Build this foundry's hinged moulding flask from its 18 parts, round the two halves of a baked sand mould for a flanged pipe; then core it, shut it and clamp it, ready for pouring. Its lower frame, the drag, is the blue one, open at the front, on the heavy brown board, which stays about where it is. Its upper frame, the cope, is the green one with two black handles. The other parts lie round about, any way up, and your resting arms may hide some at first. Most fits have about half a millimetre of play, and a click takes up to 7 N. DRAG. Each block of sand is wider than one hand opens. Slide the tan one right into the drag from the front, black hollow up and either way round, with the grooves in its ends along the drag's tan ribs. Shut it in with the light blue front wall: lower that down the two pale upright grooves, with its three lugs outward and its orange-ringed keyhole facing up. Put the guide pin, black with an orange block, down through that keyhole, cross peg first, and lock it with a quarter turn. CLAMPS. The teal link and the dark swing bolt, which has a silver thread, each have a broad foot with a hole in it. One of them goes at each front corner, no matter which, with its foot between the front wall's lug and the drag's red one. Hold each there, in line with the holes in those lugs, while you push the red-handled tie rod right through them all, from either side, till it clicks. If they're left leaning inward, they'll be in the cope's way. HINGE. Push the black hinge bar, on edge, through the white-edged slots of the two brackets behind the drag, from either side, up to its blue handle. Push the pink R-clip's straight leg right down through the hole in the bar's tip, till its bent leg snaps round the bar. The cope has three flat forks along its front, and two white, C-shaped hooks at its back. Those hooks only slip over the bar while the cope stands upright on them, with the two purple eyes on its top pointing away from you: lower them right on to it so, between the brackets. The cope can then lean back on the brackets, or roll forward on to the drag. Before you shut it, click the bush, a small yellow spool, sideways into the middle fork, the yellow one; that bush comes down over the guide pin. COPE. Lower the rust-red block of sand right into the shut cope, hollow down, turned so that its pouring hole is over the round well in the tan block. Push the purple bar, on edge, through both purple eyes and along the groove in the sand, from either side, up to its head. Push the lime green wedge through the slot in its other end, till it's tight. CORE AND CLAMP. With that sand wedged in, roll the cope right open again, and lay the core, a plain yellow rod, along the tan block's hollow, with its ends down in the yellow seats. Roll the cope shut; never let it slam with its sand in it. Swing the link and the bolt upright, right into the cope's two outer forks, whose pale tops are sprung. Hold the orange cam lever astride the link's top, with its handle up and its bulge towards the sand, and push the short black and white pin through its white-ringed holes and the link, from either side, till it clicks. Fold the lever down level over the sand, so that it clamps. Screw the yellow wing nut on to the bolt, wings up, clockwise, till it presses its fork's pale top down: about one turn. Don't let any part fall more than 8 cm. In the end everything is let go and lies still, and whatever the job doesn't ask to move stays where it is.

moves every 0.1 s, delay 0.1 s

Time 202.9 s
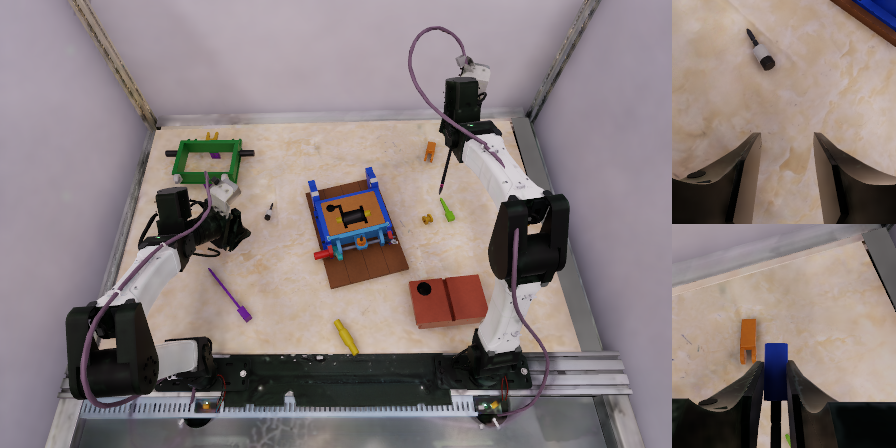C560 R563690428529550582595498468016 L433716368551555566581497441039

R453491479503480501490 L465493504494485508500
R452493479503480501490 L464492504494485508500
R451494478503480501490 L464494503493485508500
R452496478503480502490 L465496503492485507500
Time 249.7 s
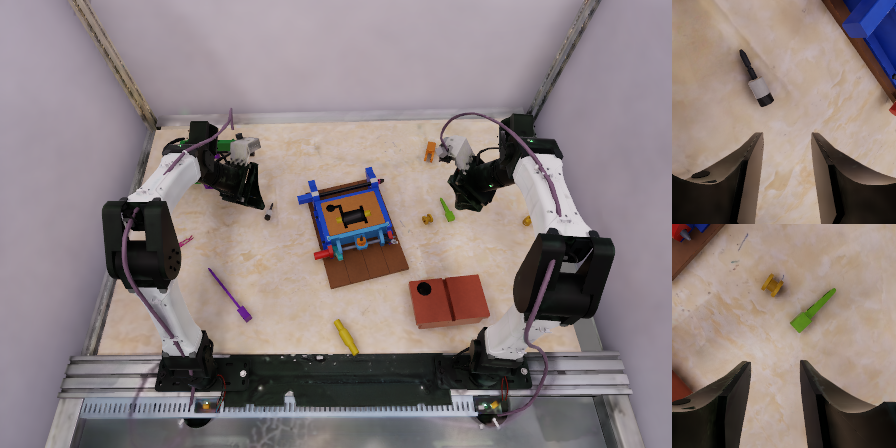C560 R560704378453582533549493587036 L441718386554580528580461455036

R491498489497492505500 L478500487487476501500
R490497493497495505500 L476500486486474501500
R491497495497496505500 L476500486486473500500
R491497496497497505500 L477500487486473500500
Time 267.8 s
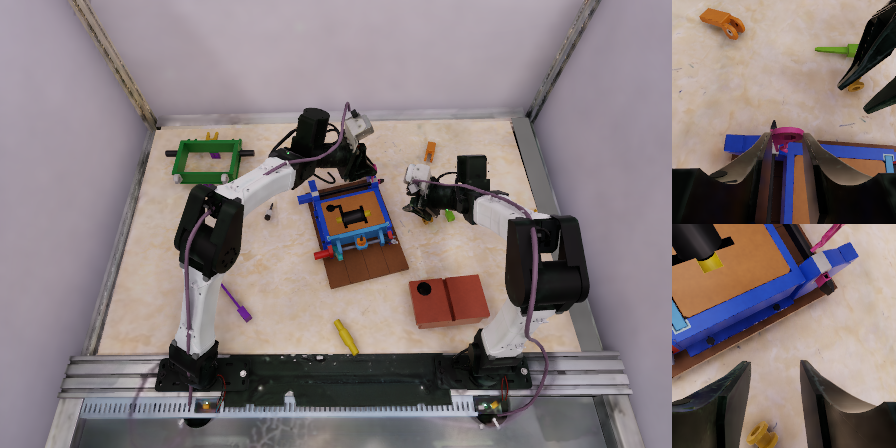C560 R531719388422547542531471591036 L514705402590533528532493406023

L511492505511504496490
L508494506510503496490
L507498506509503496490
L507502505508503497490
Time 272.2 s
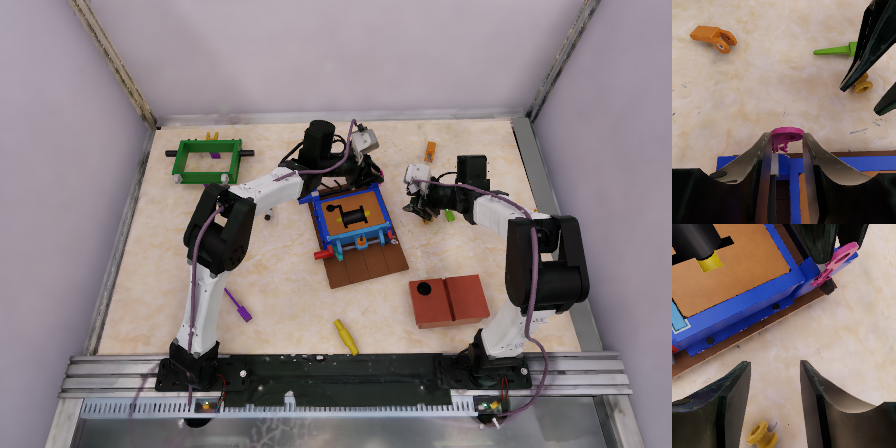C560 R531719388422547542531471591036 L518711402593528525526502403023

L498496504
L499496503
L499496503
L499496503
L499496503
L499496503
L499496503
L499496503
L500493501
L501489500
L502486499500500500490
L502483498
L500480500500500499490
L498477502501499498490
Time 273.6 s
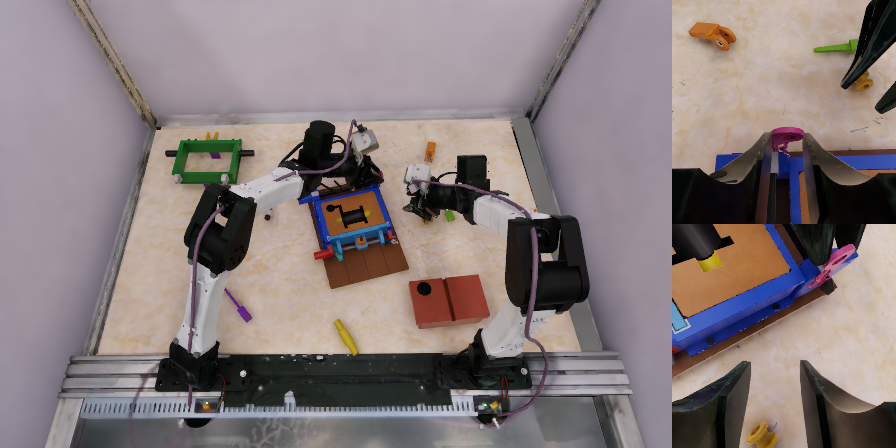C560 R531719388422547542531471591036 L518712402593528525526501403023

L498477502
L499478502
L499478502
L499478502
L499478502
L498478502
L499478502
L499479502
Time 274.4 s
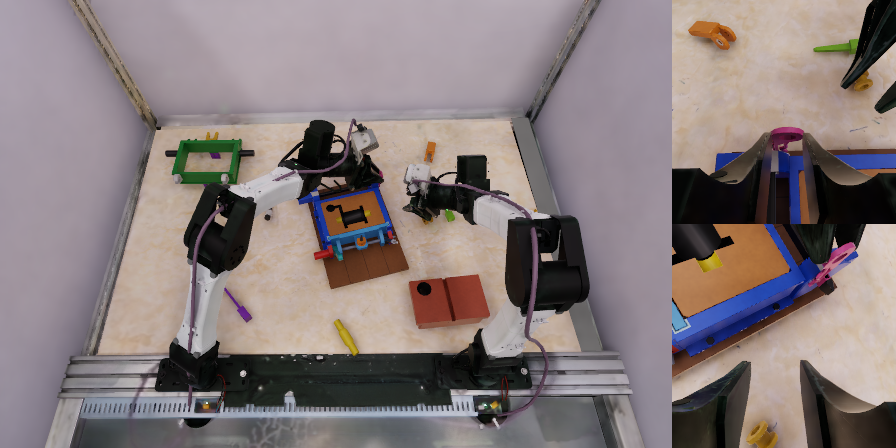C560 R531719388422547542531471591036 L517711402593528525526500404023

L500482502
L500488501
L503499497
L507509492498503501490
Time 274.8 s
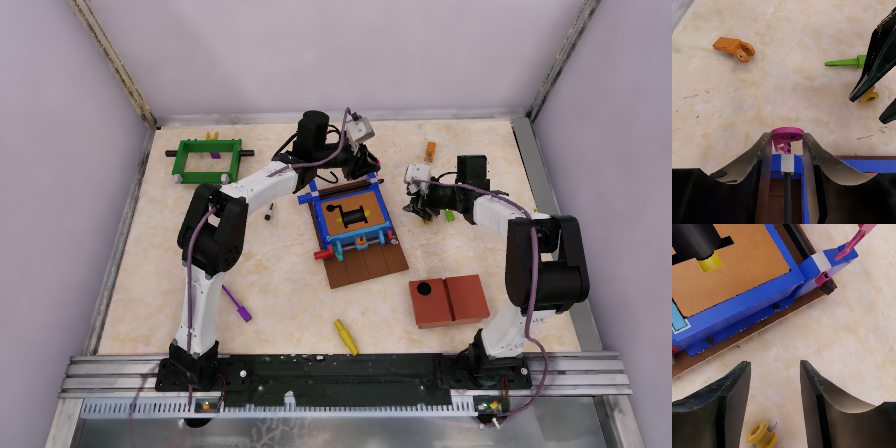C560 R531719388422547542531471591036 L515703405592525530530504405023

L508513491497503501490
L506512492497503501490
L505512493497503501490
L504512494497502501490
L503512495497502501490
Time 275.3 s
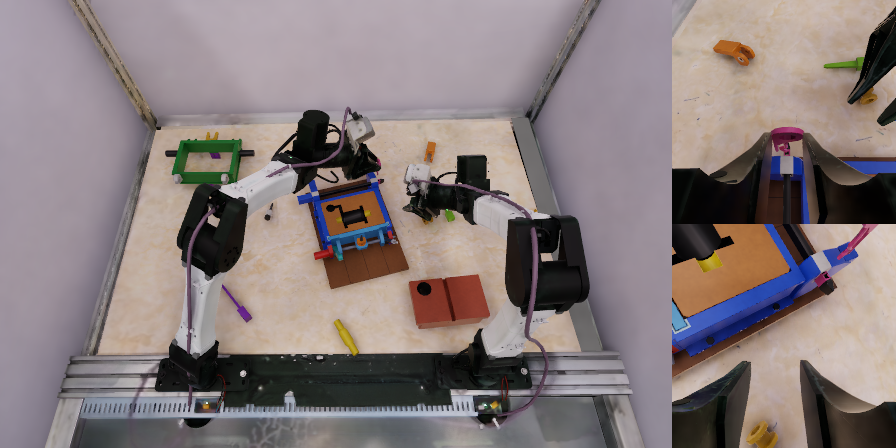C560 R531719388422547542531471591036 L516703404592525529529504404023

L501512497497502501490
L500511498
L500511499
L499508500
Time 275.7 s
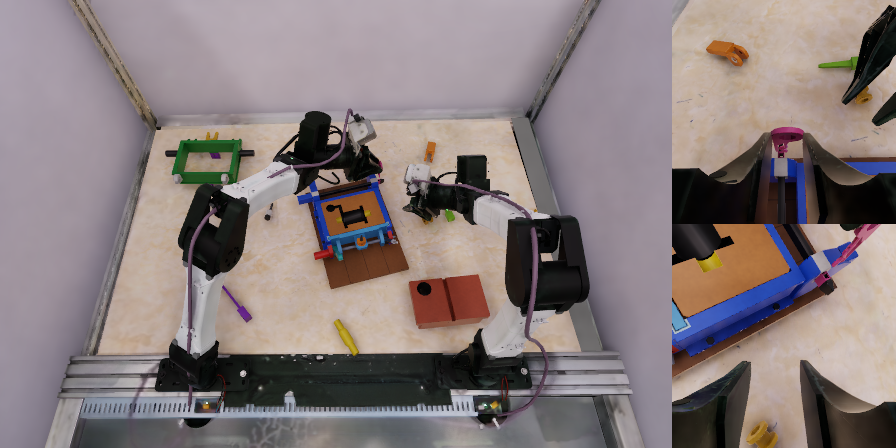C560 R531719388422547542531471591036 L517704403593525527527502404023

L499503500
hold
L500497501
L500497501
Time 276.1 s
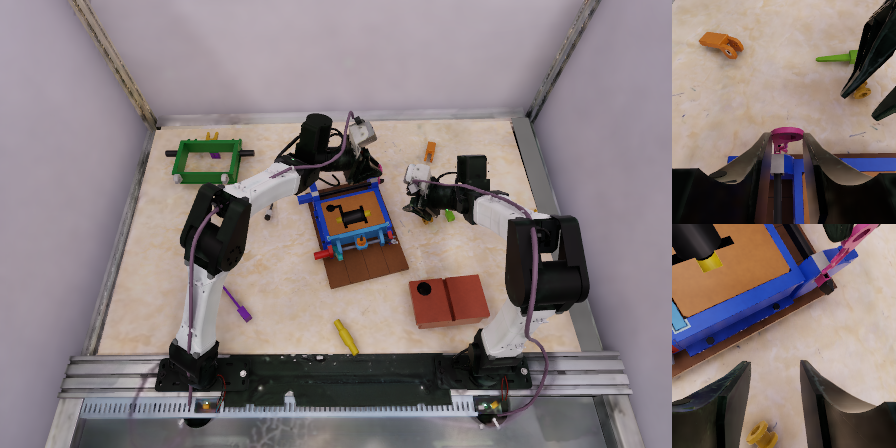C560 R531719388422547542531471591036 L517706403593527526527501404023

L500497501
L500497501
L500497501
L500497501
L500497501
L500498500
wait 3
L500501500
L500502501
L500504501
L500506502
L501507501
L501508501
L501509501
L501510501
L501511501
L501511501
L500512501
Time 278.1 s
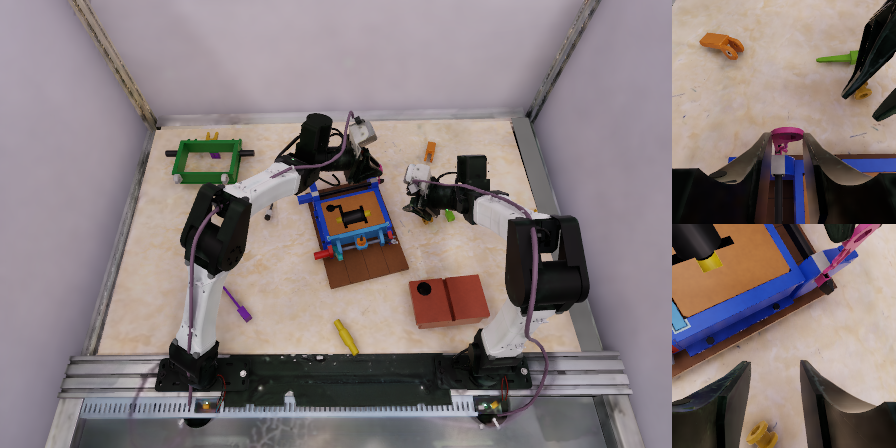C560 R531719388422547542531471591037 L517706403593527526527501404023

L500512501
L500514501
L500516500
L500516500
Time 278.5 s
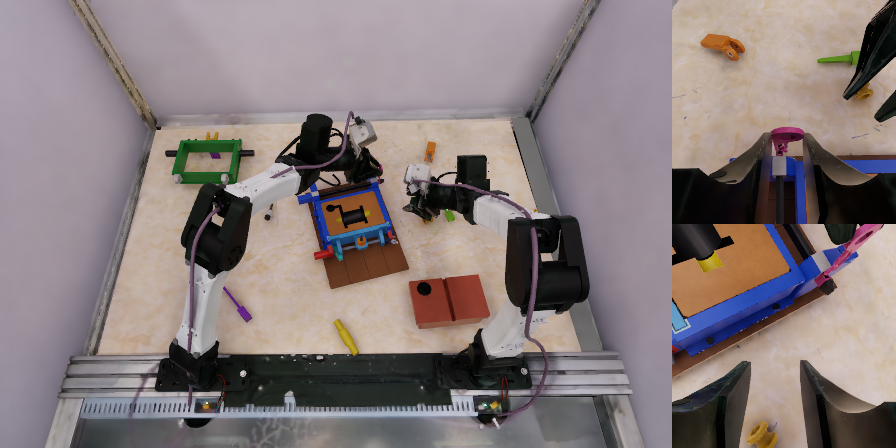C560 R531719388422547542531471591037 L517707403593526526527502404023

L500515499
L499514499
L499513498
L499513498
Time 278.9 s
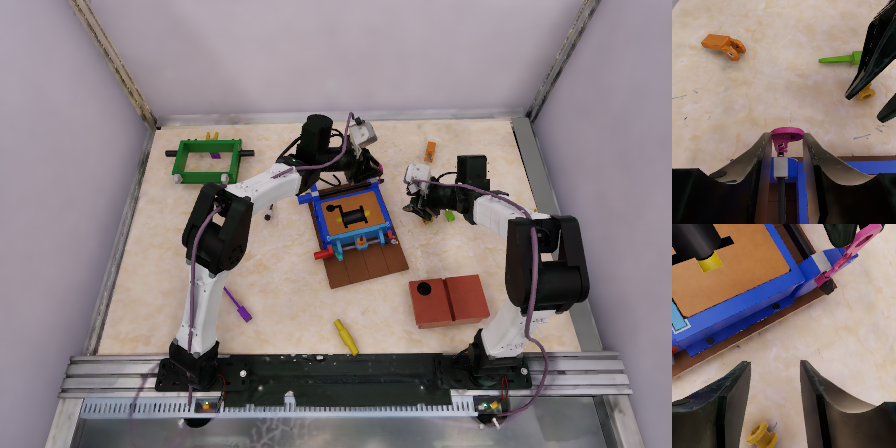C560 R531719388422547542531471591037 L517707404593526526527502404023

L499513498
L499513498
L499510499
L500506500
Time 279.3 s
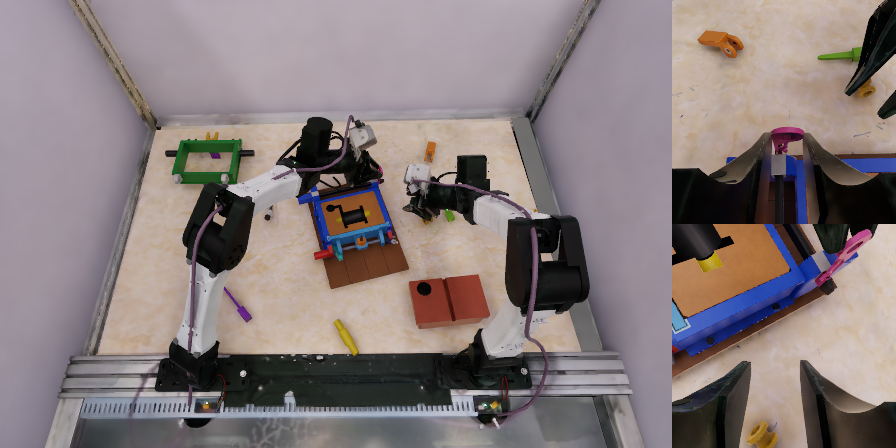C560 R531719388422547542531471591037 L517709403593526526526501404023

L500502501
hold
L500498501
L499498501
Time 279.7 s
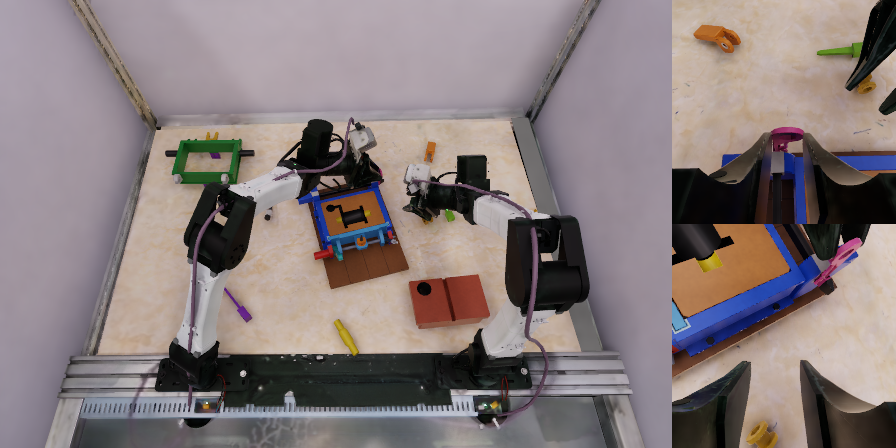C560 R531719388422547542531471591037 L517711403593526526526501404023

L499498501
L500498501
L500498501
hold
L500498501
L500498501
L501503500
L501507499
L502509498
L501512499
L500514500
L500515500
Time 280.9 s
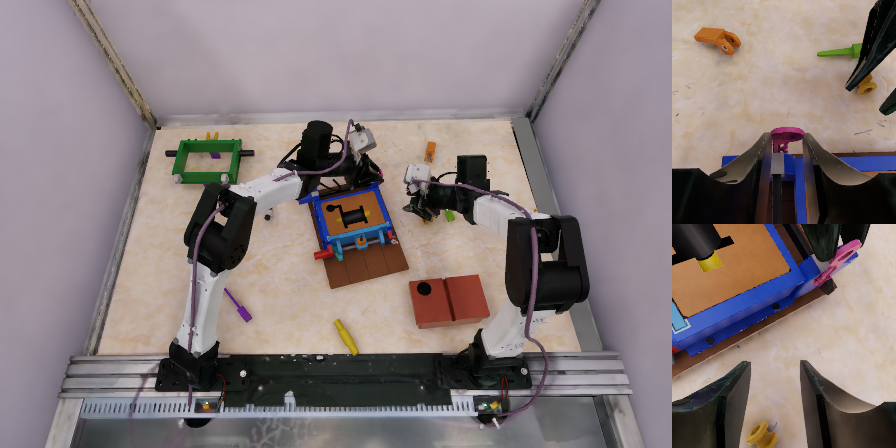C560 R531719388422547542531471591037 L517711403593525526526502403023

L500518500
L500521500
L500521500
L500521500498499502490
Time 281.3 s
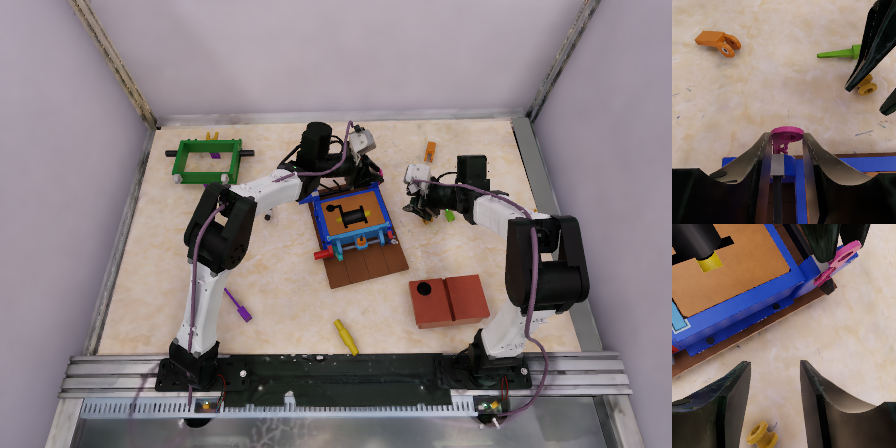C560 R531719388422547542531471591037 L517711403594524526526503403023

L499521500498499502490
L499521500497498502490
L499521500497498503490
L499521500497498503490
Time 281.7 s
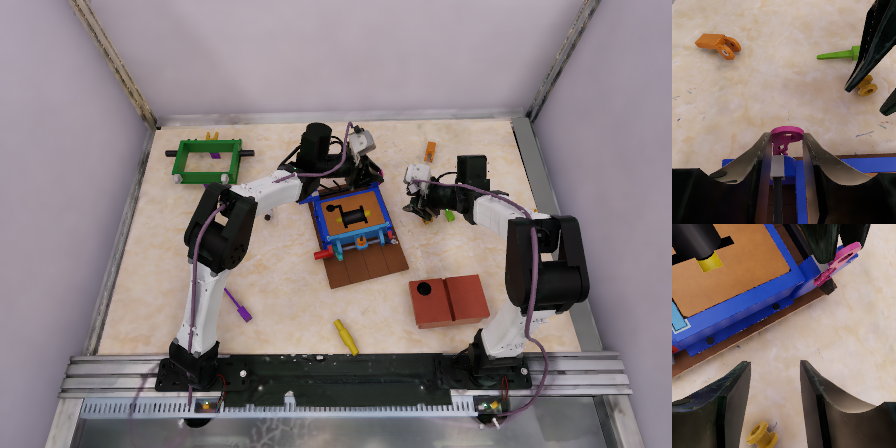C560 R531719388422547542531471591037 L518711403594523525525504403023

L499520500496498503490
L498520500496498503490
L497519500495498504490
L495519500495498504490
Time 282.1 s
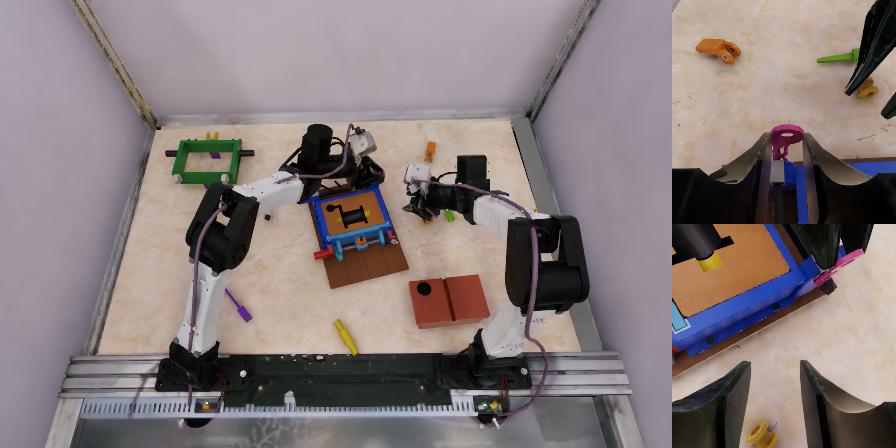C560 R531719388422547542531471591037 L519711403594521525525505403023

L495519500495498504490
L495519500495498504490
L495519499495498504490
L495519499495498504490
L495519499495498504490
L495519499495498504490
L495519500495498504490
L494517500495497503490
L492516501495497501490
L492514500495497499490
L493512499495498498490
L494511498495498498490
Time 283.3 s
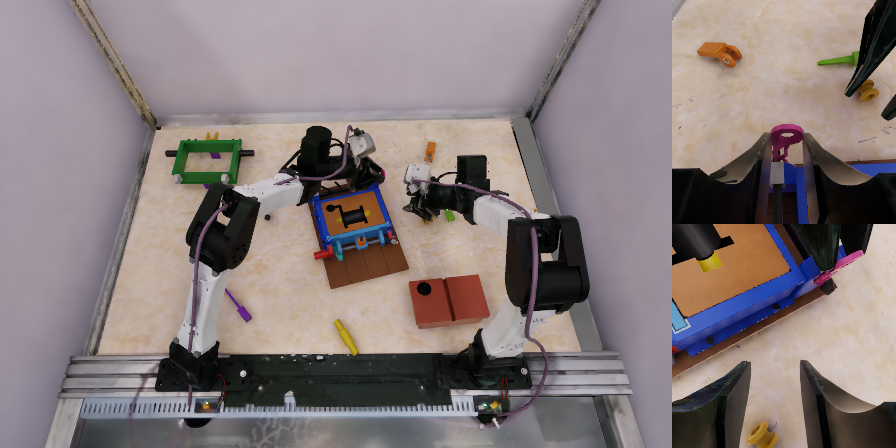C560 R531719388422547542531471591037 L519712403595518526525506403023

L494509498495499498490
L494508498495499497490
L494507498495499497490
L494505498495500496490
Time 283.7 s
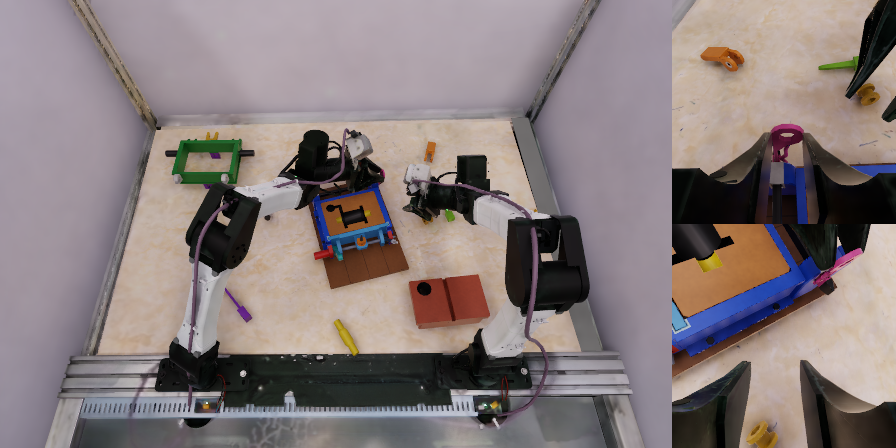C560 R531719388422547542531471591037 L518712402595514527526506404023

L494504497495500496490
L494502497495500496490
L495501497495501496490
L496501498495501497490
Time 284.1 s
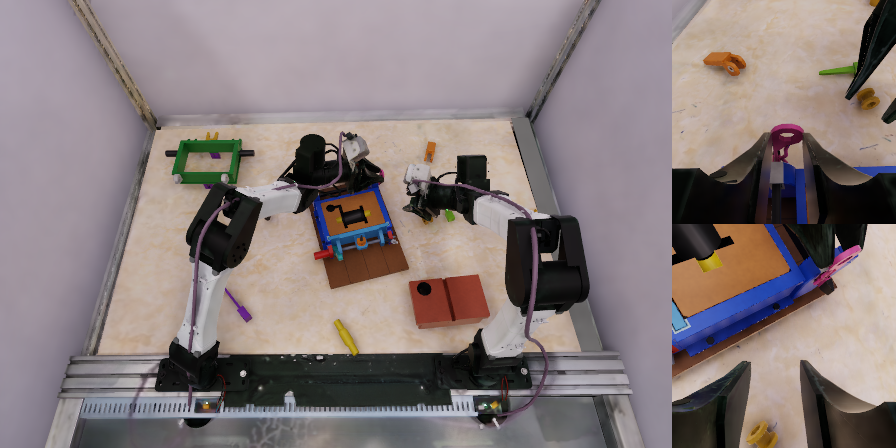C560 R531719388422547542531471591037 L518712402596510528527506404023

L498501500495501498490
L499502500495501499490
L500502501496501500490
L501502502496501500490
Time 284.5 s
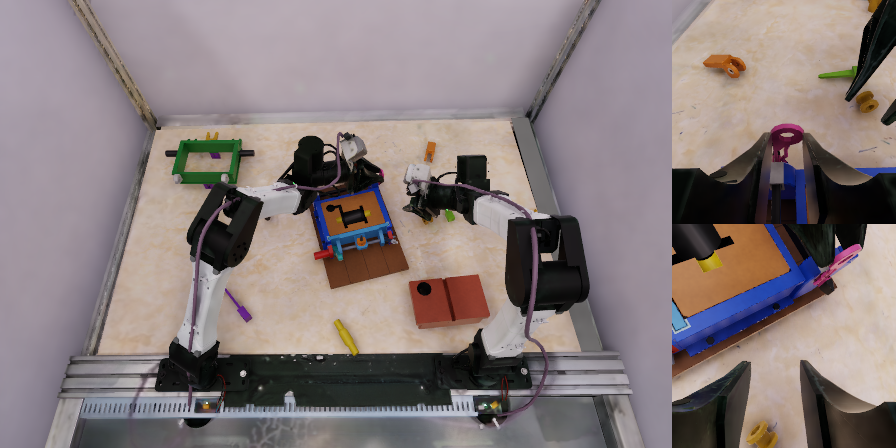C560 R531719388422547542531471591037 L518712403596507528527504404023

L501502503496501501490
L501503503495501501490
L499503502495501501490
L498504501495500501490
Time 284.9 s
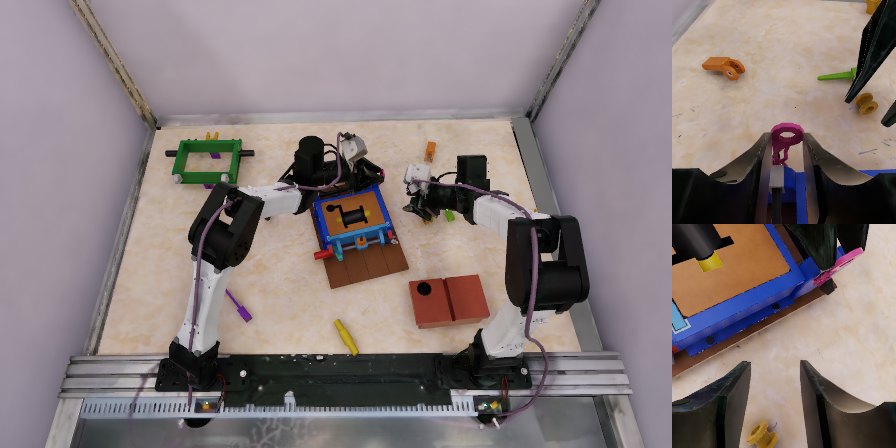C560 R531719388422547542531471591037 L518712403596507527526504404023

L497504500496500501490
L497505500496500501490
L496505499496500501490
L496505499496500501490
L496505499496500502490
L496505499495500502490
L496505499495500502490
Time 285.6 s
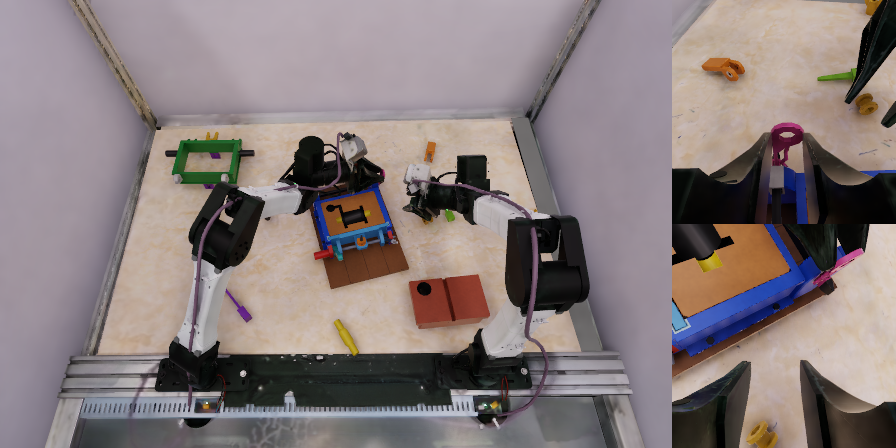C560 R531719388422547542531471591037 L518712403596506527526504404023

L496505499495500502490
L496505499496500502490
L497505499496500502490
L497505499496500501490
L497504499496500501490
L497504499496500501490
L497504499497500501490
L497504500497500501490
L497504500497500501490
L497504500497499501490
L497504500497499501490
L498504500
L499504499
L499504499
L498503498499500499490
L497502498499500497490
L497502497500499494490
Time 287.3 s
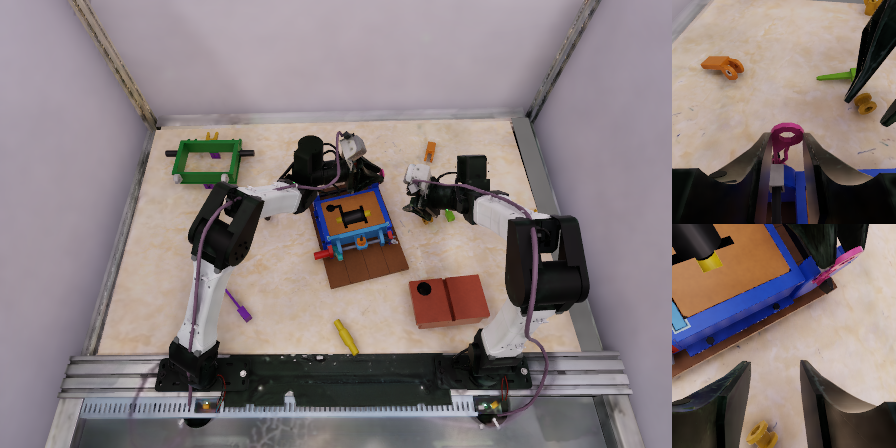C560 R531719388422547542531471591037 L518712403596507526526503404023

L497501496502499493490
L498501496503499491490
L499500496504500491490
L501500497504501492490
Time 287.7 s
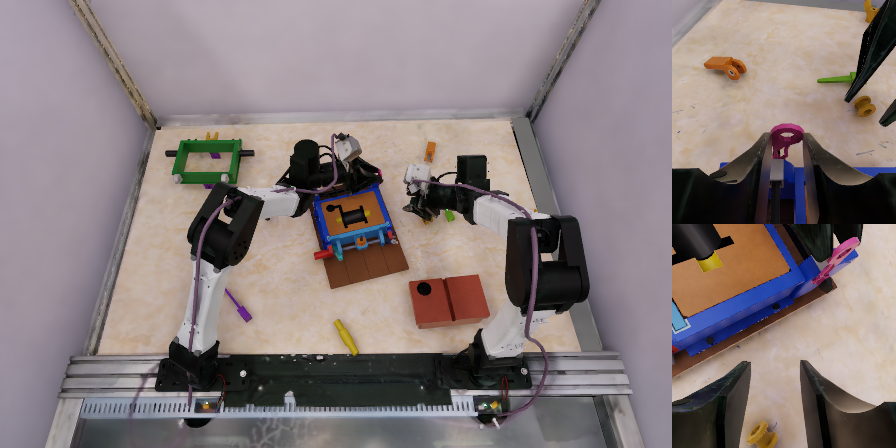C560 R531719388422547542531471591037 L516712403596502529529501404023

L503500498504501494490
L505500499504502496490
L506500500504502497490
L507497501505502497490
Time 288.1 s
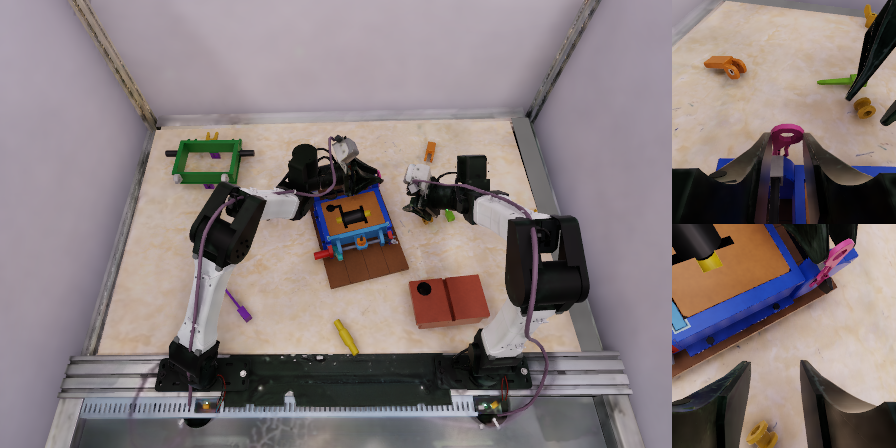C560 R531719388422547542531471591037 L516713403596500529529498404023

L508497502505502497490
L509497503505502497490
L510497503506502497490
L509497501506501497490
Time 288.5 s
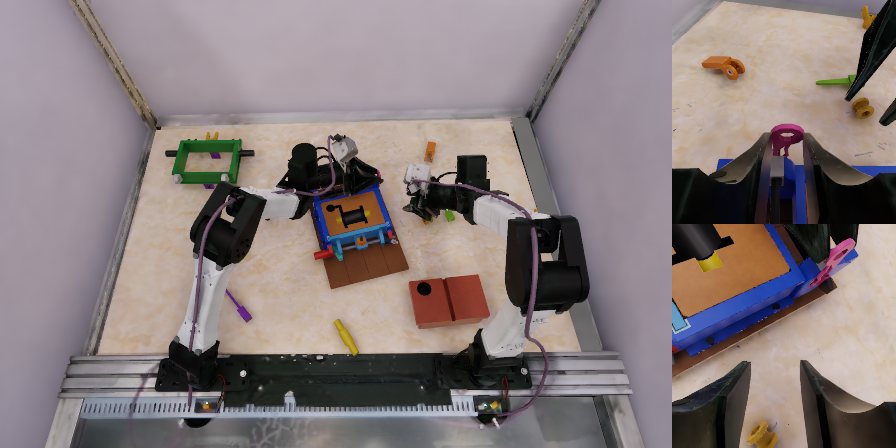C560 R531719388422547542531471591037 L516713403596500528528497404023

L508497500507501497490
L507497499507500497490
L506498499507500497490
L506500498507500498490
L505500497506500498490
L505500497506500498490
L505500497506500498490
L505500497506500498490
L505500497506500498490
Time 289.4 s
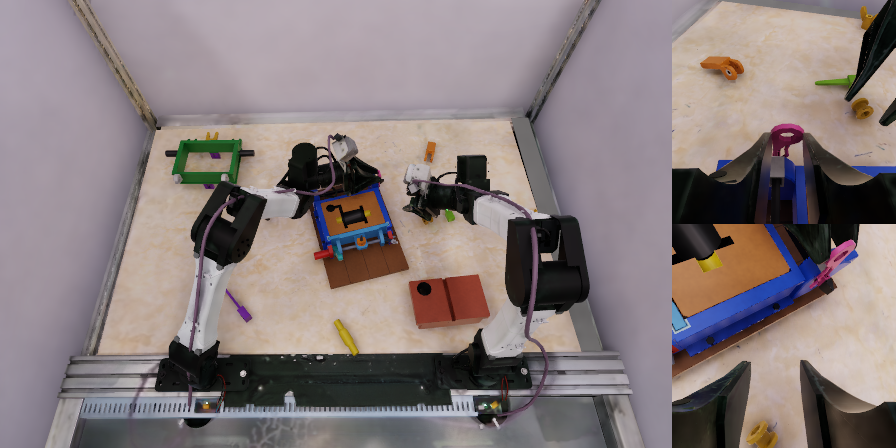C560 R531719388422547542531471591037 L516713403596500527527497404023

L505500498506501498490
L505500498505501498490
L505500498504501499490
L504498499504500499490
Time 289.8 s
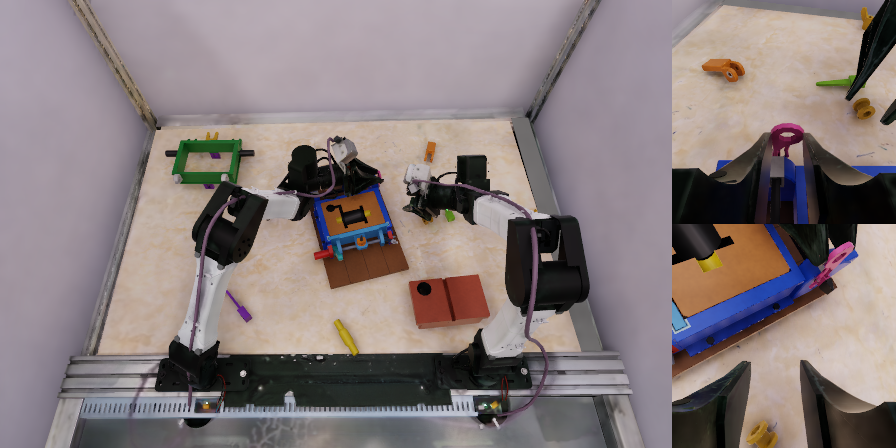C560 R531719388422547542531471591037 L516716403596499528528498404023

L503490500505500498490
L502487501504501498490
L502487501504501498490
L502488501504501498490
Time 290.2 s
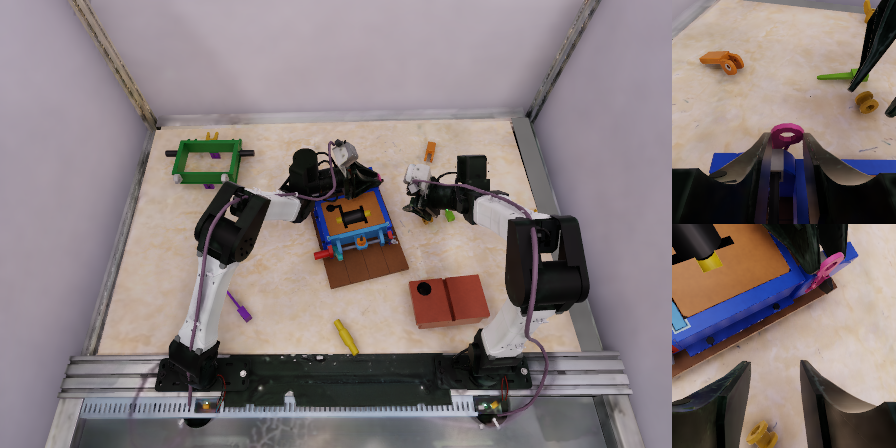C560 R531719388422547542531471591037 L516716403596499528528498404023

L502488501504501498490
L501494501502500499490
L499500501500500500490
L499500501500500500517
L499499501500500500517
L499499501500500500516
L499497501
L500493502
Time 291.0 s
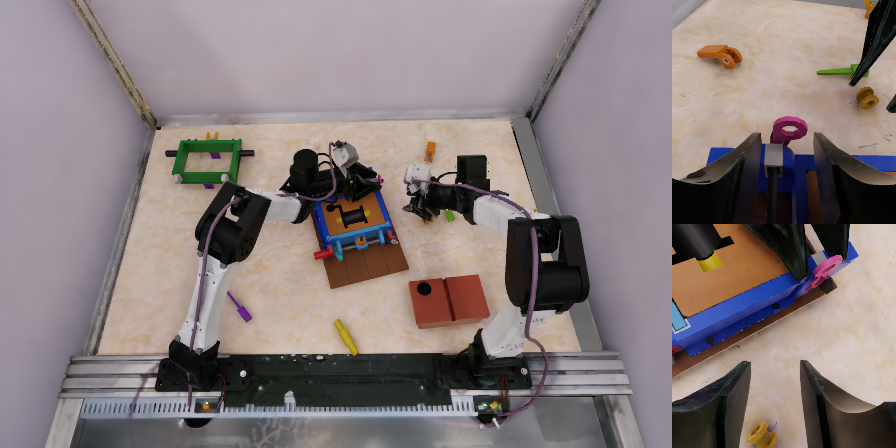C560 R531719388422547542531471591037 L516718403596500528528497404039

L500493502
L500493502
L496489500
L492486498
L484478496
L477471493
L479471495
L485472498
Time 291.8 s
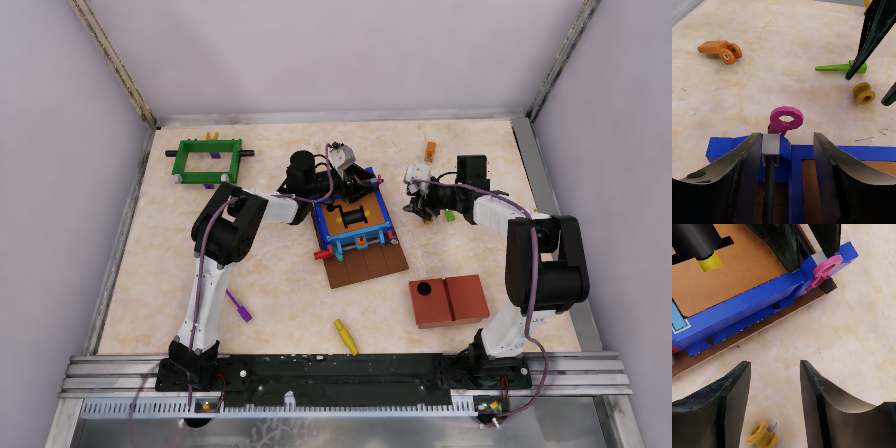C560 R531719388422547542531471591037 L513718401596501529529496404039

L493473499503501498500
L498477497503502498500
L498477496503502498500
L498476497504502497500
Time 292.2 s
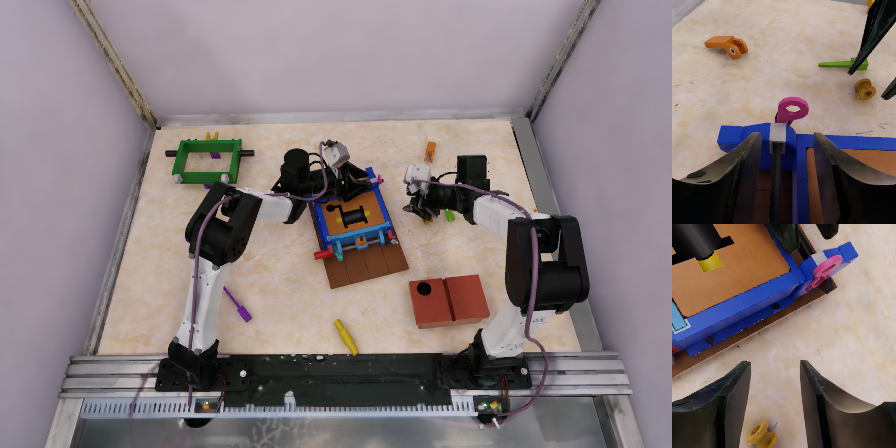C560 R531719388422547542531471591037 L511717402595502530530495405039

L498477498504502497500
L499482499503501498500
L498491500
L499498501
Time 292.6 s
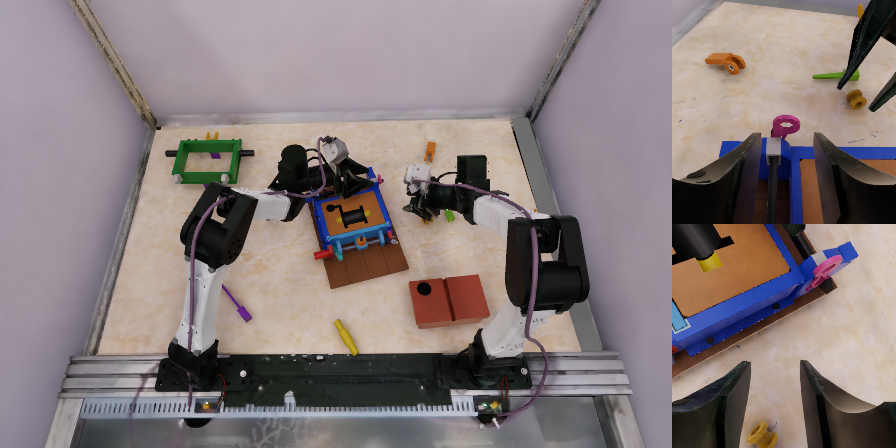C560 R531719388422547542531471591037 L511711401596499528528498404039

L499503502
L499503501
L500503501
L500503500
L500503501
L500503501
L500503501
L500503501
L500503501
L485504504496494503490
L470505507493488505490
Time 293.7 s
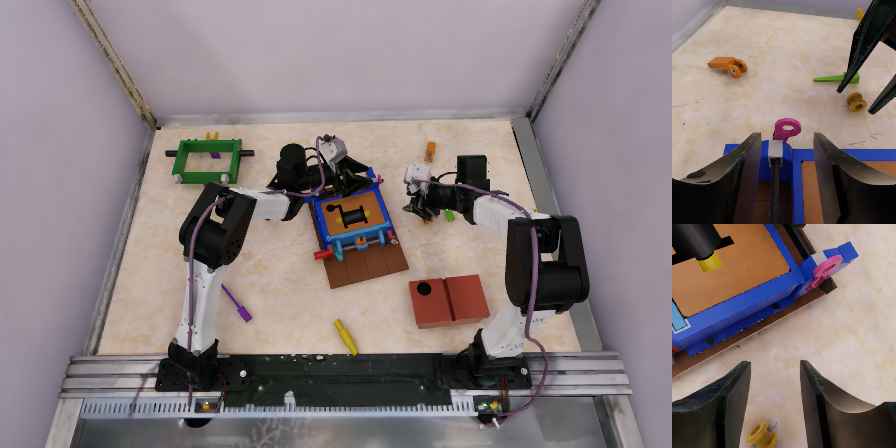C560 R531719388422547542531471591037 L510710401596499528528499404038

L468504507493487506493
L462495511494484506500
L461489513495483507500
L468492509495486507500
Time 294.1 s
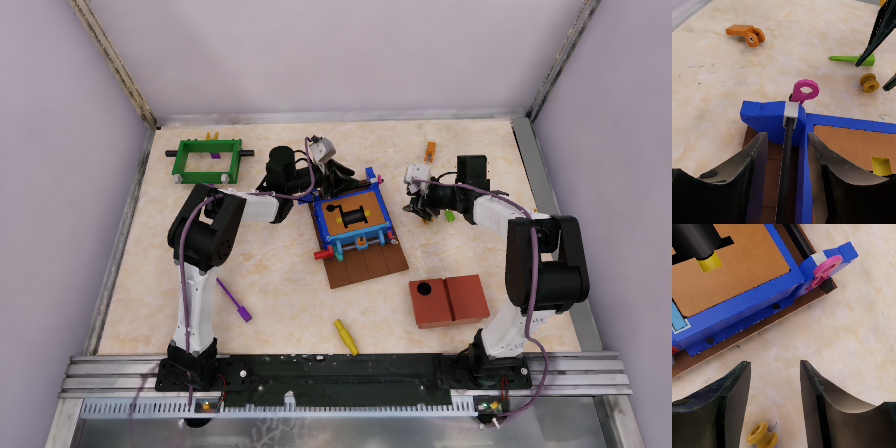C560 R531719388422547542531471591037 L499712402591507540541491409030

L464497510494485508500
L460501510492483509500
L465505507492486509500
L461504508492485510500
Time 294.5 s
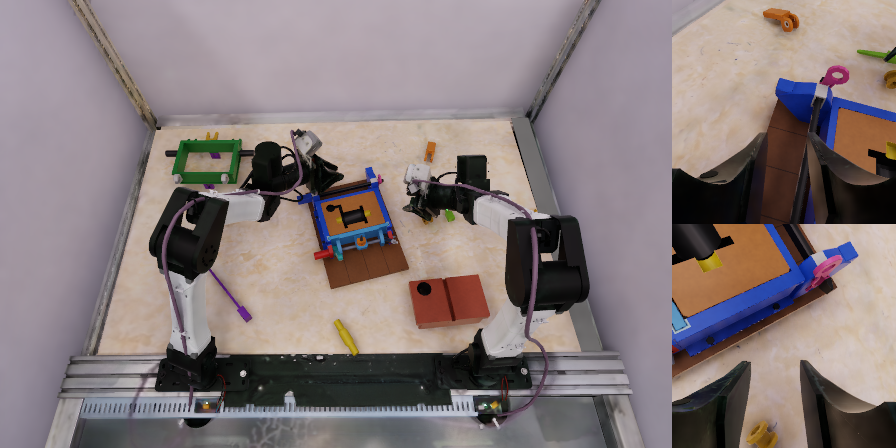C560 R531719388422547542531471591037 L490711405585513551553488416030

L459502509492484510500
L465504505493486509500
L461503505492485510500
L458504506492484510500
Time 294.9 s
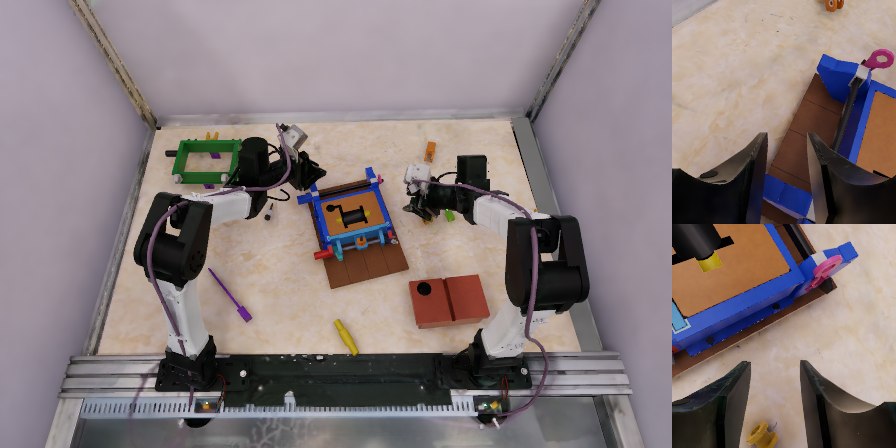C560 R531719388422547542531471591037 L479711408575523562566486426030

L464505504492486510500
L460504505492485510500
L457504505491484511500
L464503503492487509500
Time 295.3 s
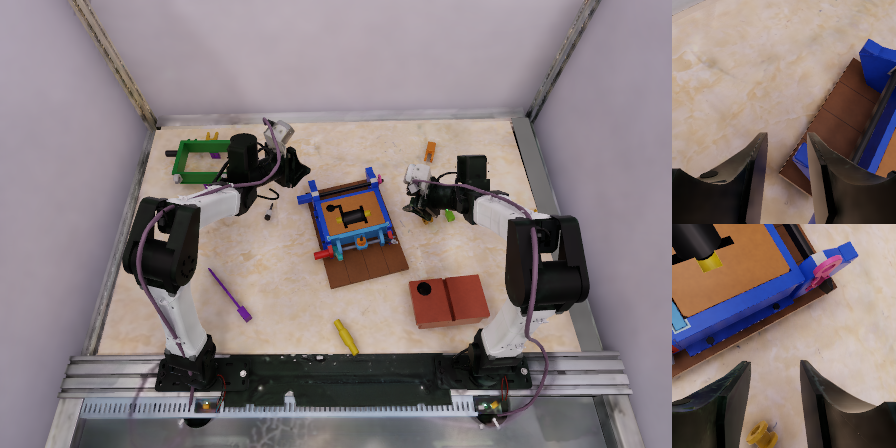C560 R531719388422547542531471591037 L469712410563533570577485437030

L460499505492486510500
L458495508493485510500
L465492508495487509500
L461488510495486509500
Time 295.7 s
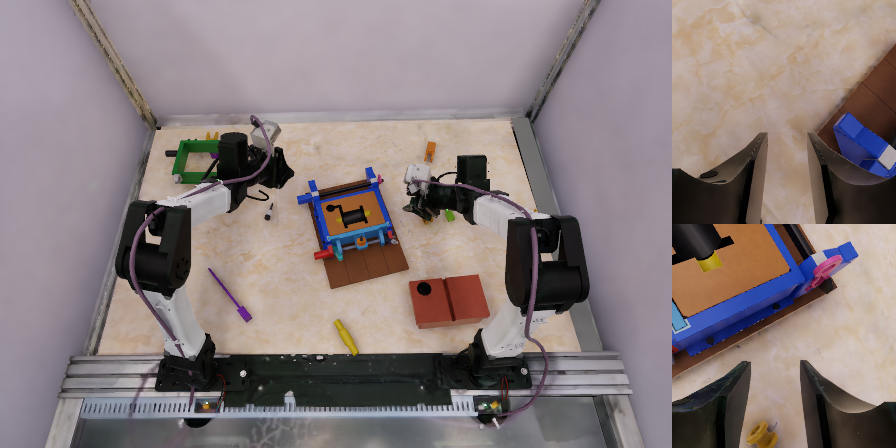C560 R531719388422547542531471591037 L457716411550545574586485451030

L458487510495485510500
L465487509495487509500
L460487509495486510500
L458488508493485510500
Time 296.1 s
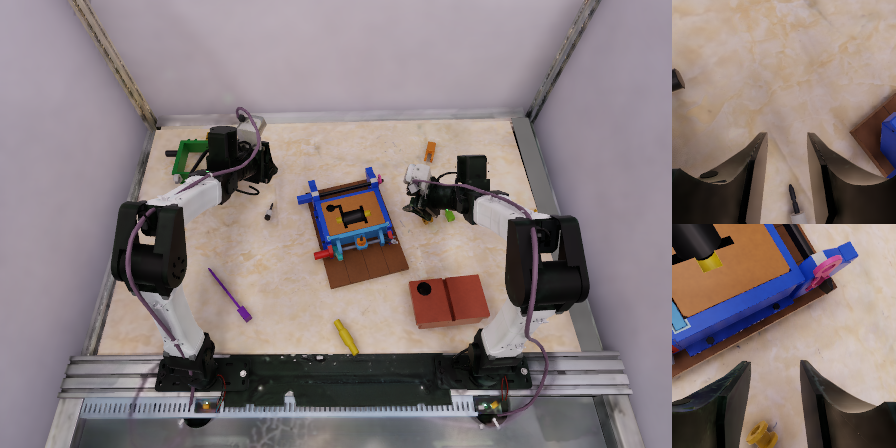C560 R531719388422547542531471591037 L447716413536553577593488465030

L464489507494487509500
L461490507494486509500
L463495505493486508500
L465498504492487508500
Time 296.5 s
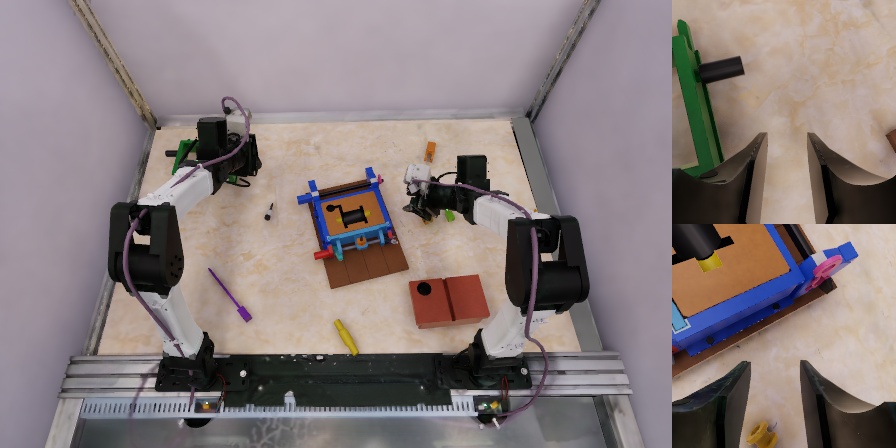C560 R531719388422547542531471591037 L436713416521559578597494478030

L474499504494490506500
L478503503493491506500
L481507502492492505500
L482508503492493504500
